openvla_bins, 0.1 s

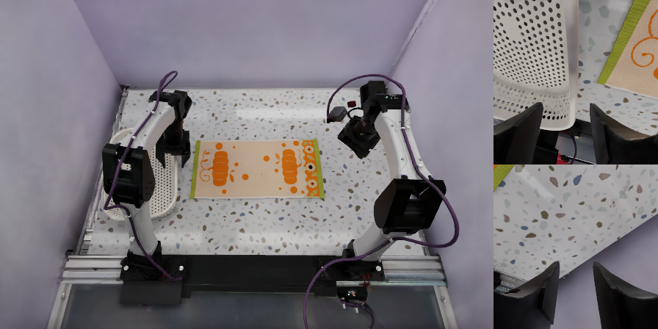R 363 -45 914, 4 29 96, 63 -75 20, 39. L -246 -4 976, -21 53 82, 97 -2 25, 54. Camera 980, -1 -47 -88

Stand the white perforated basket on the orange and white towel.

128 128 128 128 128 128 119 126 132 135 128 128 128 161
